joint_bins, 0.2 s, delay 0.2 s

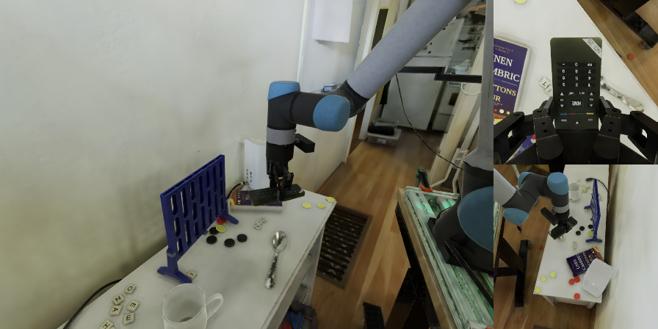R joints -203 -75 130 -144 -90 119, 451 -48 163, -1 0 -100, -61 79 1, 50. Camera 323 548 525, 32 -85 -42, -93 -36 1

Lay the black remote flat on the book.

128 128 128 128 128 128 28
